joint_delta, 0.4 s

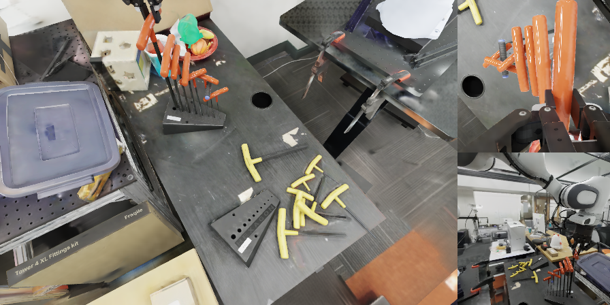R joints -54 41 26 -85 -9 117 112, 588 -348 352, -1 20 -98, 62 -77 -16, 19. Camera 808 145 706, -30 -33 -89, -74 67 0

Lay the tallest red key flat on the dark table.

R539555509599470449448481
